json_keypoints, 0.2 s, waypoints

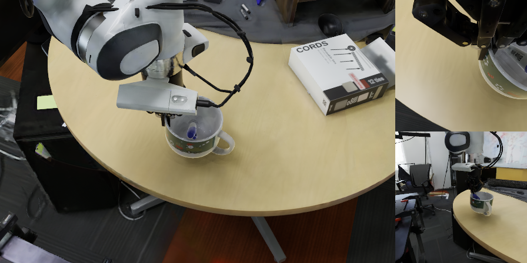R 523 -74 97, 2 0 -100, 28 -96 0, 6. Camera 31 -356 814, 55 24 -80, 40 -92 0
{"arm": {"points": [521.3, -74.3, 216.5, 519.7, -61.0, 96.6, 527.0, -86.4, 96.6]}}

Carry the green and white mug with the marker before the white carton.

{"arm": {"points": [538.7, -94.2, 216.6, 537.5, -84.4, 96.5, 538.1, -104.9, 96.6]}}
